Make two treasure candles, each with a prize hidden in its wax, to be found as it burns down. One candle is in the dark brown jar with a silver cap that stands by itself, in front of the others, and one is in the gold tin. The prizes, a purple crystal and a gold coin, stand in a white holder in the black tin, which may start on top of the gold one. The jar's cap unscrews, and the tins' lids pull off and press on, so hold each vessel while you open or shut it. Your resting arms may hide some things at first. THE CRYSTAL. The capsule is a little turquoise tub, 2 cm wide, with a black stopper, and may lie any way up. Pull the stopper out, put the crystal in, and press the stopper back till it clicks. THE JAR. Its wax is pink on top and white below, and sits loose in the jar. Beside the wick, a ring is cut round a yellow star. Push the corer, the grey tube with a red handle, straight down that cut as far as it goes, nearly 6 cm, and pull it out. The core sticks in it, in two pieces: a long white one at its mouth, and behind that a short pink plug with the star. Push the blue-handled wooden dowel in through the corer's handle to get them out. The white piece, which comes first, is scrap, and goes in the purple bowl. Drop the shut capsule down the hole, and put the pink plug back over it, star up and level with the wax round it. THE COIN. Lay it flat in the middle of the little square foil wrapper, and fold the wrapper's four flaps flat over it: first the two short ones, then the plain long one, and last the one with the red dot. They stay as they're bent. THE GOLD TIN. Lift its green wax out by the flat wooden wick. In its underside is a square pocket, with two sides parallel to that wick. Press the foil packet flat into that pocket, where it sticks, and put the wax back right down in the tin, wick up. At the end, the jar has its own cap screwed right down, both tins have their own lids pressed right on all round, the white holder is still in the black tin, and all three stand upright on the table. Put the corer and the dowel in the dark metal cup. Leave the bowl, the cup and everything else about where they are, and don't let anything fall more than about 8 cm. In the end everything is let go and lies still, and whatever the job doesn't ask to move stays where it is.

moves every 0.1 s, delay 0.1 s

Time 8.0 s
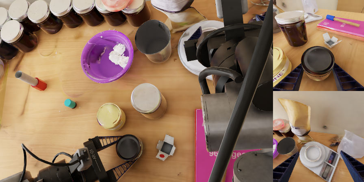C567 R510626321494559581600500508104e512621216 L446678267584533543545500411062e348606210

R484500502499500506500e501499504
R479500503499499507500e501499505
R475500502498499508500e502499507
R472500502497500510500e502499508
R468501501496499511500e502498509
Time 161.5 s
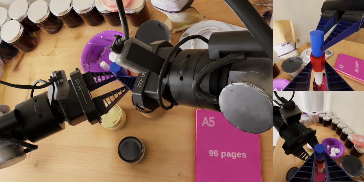C567 R456620299413539531533500594022e560587228 L459633299589518541542500409030e342596238

hold
hold
R500499500500500501530
R500500500500500501530
R501501500500501500523
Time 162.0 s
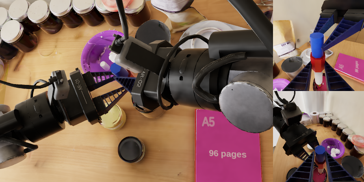C567 R456619299413538530533501594046e560588228 L459633299589518541542500409030e342596238

R501501501500501500505
hold
hold
hold
R507497498
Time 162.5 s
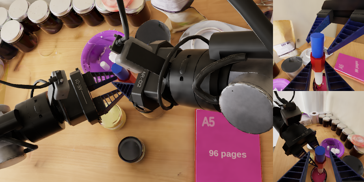C567 R456620299413538531534500594050e561587226 L459633299589518541542500409030e342596238

R514494496
R521491494 L500493500
R525490493 L500486500
R519505493501511501540 L502483506500500501490
R513521493502523502540 L504485510499500503490
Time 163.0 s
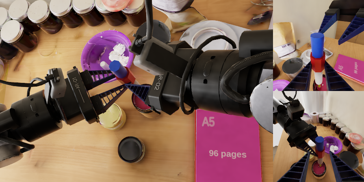C567 R465617297414537535538500593058e563585219 L459629299589518541542500409030e342595240

R507531484501525503532e491524441 L512486527498500507490
R506532484501525504513e465551423 L519488542496500510490
R510540487503528505500e445555411 L523492551496500510490
R513550486503529505500e433542411 L523499553496500511490
R508556486501516506500e468515460 L523504553496500512490
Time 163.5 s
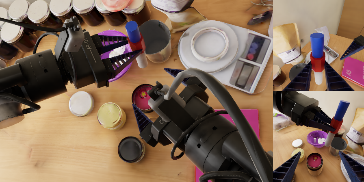C567 R471636292440529575578498563096e554597194 L469625319584537539543499410030e353588261

R503557488501504505500 L523506554496500512490
R501558494503491502500 L521513552496500511490
R495556494503481502500 L518518550496500511490e551485532
R499544499504480500500 L509517532497499508490e535497516
R496533498503483500500 L502511516499498504490
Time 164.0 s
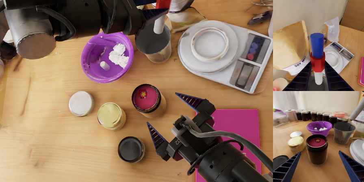C567 R470661288429520568569501572096e555598205 L480631340577554535541499409030e372578280

R497518501501491499500e494504524 L500510506
R497507503 L501508502
R498500503 L500505501
L499503501
hold
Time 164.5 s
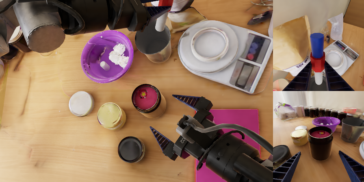C567 R468667288422520559561500579096e554598218 L480635343575556535542500409030e376580281

hold
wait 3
R495502505 L496511498
R491504509 L491523497
R486505512 L486534494
R484507512 L485537493
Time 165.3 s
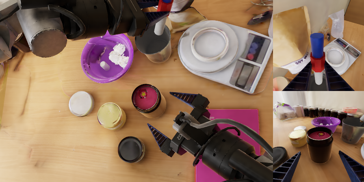C567 R465669292422520560561500579096e552601219 L477643342575555536542501409030e375583279

R483507512 L485538492
R483507512 L484538492
R488505508 L489526495
R494503504 L494515497
R498502501500500500460 L499504499
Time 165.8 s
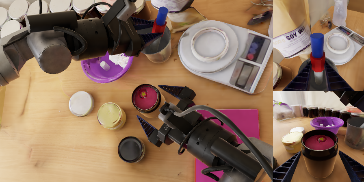C567 R459671297422519560561500579096e547605223 L471657339575556535542500409030e373589275

R499500500500500500460
R500500500500500500460
R500500500500500500460
R500500500500500500460
R500500500500500500460
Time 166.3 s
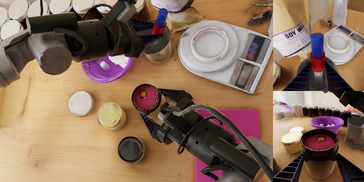C567 R458671297422519560561500579073e546605224 L471658339575556535542500409030e374590275

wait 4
L500500500500500500516
L500500500500500500516
L500500500500500500514
hold
hold
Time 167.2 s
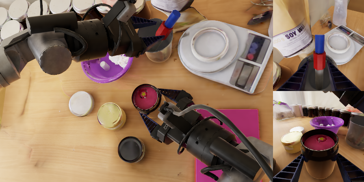C567 R458671297422519560561500579073e546605224 L471658339575556536543500410045e373590275

hold
hold
L493496497
L487491494
L481486490
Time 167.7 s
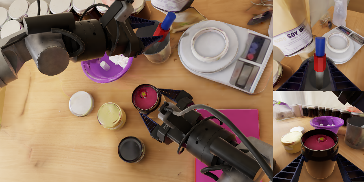C567 R458671297422519560561500579073e546605224 L468656338575556536543500410045e370588274

L479483486
L473485481489494502540
L470488478478488504540
L466492475476484505529
L462498473475481506510
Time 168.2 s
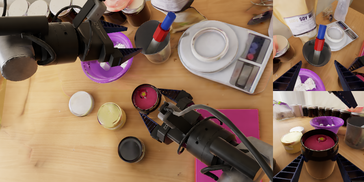C567 R458671297422519560561500579073e546605224 L452650329565569531559480422086e357580272

L460504470475479508500
L460504471476478509500
L461507471478477509500e489495493
L460509472480475510500e491498492
L460513471481474511500
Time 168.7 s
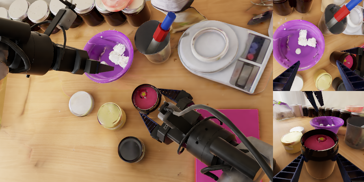C567 R458671297422519560561500579073e546605224 L431653315542589520587467464089e350574269

L461515473483473511500
L462520473484473512500
L462523473485472514500
L470527479489475513500
L478529484491478512500
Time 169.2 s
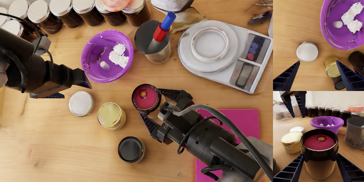C567 R458671297422519560561500579073e546605224 L409665301509599506596490526089e350575268

L488522490494485508500
L495515497497492505500e509514501
L498507499499497503500e505510500
L500502499
hold
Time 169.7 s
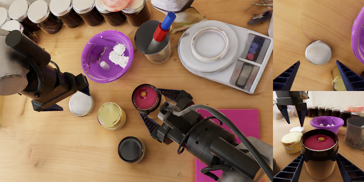C567 R458671297422519560561500579073e546605224 L406672299499600501591500541089e353581269

hold
hold
L501508500
L501516500
L499520499
L499519499
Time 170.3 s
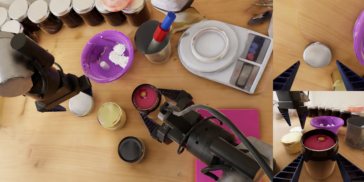C567 R458671297422519560561500579073e546605224 L406677299500600501592500540089e354582268

L499514499
L499508500
L499504501499499500460
L499502500499500500460
L499500500500500500460
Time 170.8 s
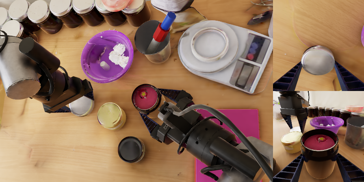C567 R458671297422519560561500579073e546605224 L406681299500600500591500541072e356585268

L500500500500500500460
L500500501500500500460
L499500501500500500460
hold
hold
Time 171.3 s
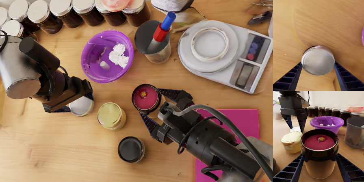C567 R458671297422519560561500579073e546605224 L406681299500600500591500541072e356584268

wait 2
L500493500
L500486500
L509473501501488500490
L517463500501476500490
L536460500501470499490
L548462500500465499490
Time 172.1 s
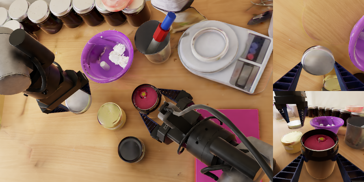C567 R458671297422519560561500579073e546605224 L413666299499600500572501569072e359582271

L559468498500464499490
L559474499501464500490e542512517
L562480499501464499490e548511516
L562484499500463499490
L558493499500466500490
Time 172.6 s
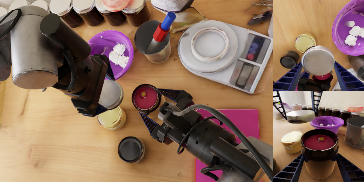C567 R458671297422519560561500579073e546605224 L445654296500600499508501600072e378586278

L555500500500467500490
L532505499500479500490
L511507499500492500490e510493504
L502507500500497501490e501489506
L499504502
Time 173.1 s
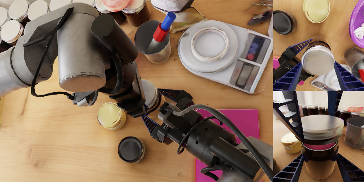C567 R458671297422519560561500579073e546605224 L460655296500600500476500597072e393587280

L499502501
hold
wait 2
L499505501
L499509501
L499510499
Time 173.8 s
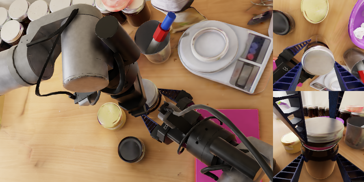C567 R458671297422519560561500579073e546605224 L460657296500600500476500597072e393586280

L500510499
L499509499
L498507501e499497502
L498506501e499496502
L497505501
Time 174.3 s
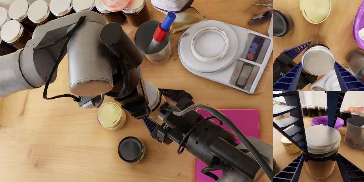C567 R458671297422519560561500579073e546605224 L460661296500600500476500597072e393587280

L497503501
L498501501
L498501501
L497501501
L498501501
L498501501
L498500501
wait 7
L498501500
L497501500
L498501500500509500490
L498501500500519500490
L498501500500529501490
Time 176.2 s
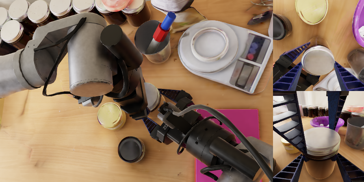C567 R458671297422519560561500579073e546605224 L460662296500600500487500599072e393586280

L498501500500537501490
L498501501500538500490
L498501501500538500490
L498501501500538501490
L498501501500538501490e505499501
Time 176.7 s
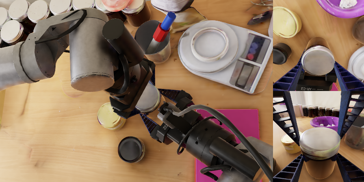C567 R458671297422519560561500579073e546605224 L460662295500600500555500583072e394582282

L498501502500538501490e505500500
L498501501500538500490
L498501501500530500490
L499501501500522500490
L499501501501521501490
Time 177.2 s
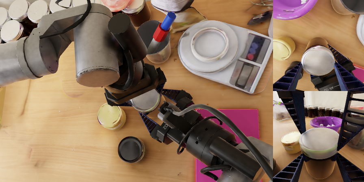C567 R458671297422519560561500579073e546605224 L460662295501600499595500532072e396581283

L499501501501520501490
L499501500500512500490
L500501499500503500490
L500501498
L500501498
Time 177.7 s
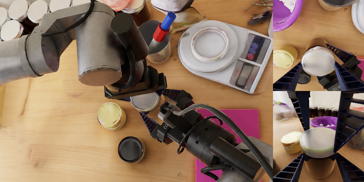C567 R458671297422519560561500579073e546605224 L459662296500600500599500511073e397579283

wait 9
R500500499500500500525 L500501499500501500515
R499500499500500500525 L500501499500501500515
R499500500500500500520 L501501498500500500512
L503499498
L503499498
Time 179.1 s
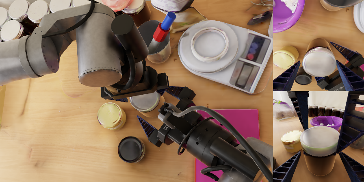C567 R458672297422520560561499579096e547605223 L458663296499600501599501511087e397579283

L503499498
L502500499
R507496496 L502491499
R514493491 L501482499
R523490484 L500469502
R528486479 L499462502
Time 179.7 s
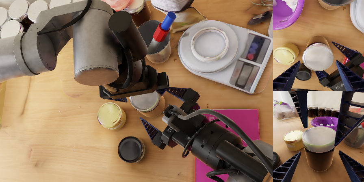C567 R463669293422520560561499580096e550602221 L459656295499600500599501511087e397577284

R522489483 L501470503
R513493489 L500481502
R506496496 L499491501
R503500499 L500497501
hold
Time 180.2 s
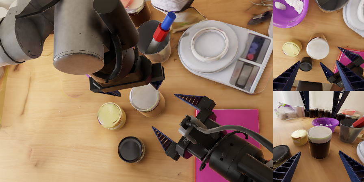C567 R470665288422519560561499580096e556597217 L459647295500600500599500510087e396572286

hold
hold
hold
hold
hold
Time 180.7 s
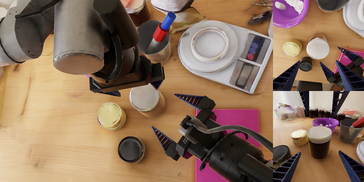C567 R470665288422519560561499580096e556597217 L459647295500600500599500511087e396572286

hold
hold
hold
hold
hold
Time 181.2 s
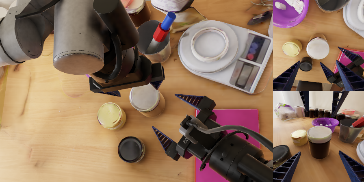C567 R470665288422519560561499579096e556597217 L459647295500600500599500511087e396572286

hold
hold
hold
hold
hold
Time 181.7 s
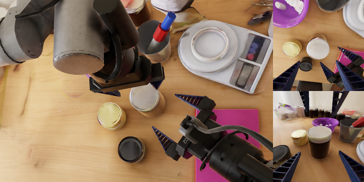C567 R470665288422519560561499579096e556597217 L459647295500600500599500511087e396572286

done
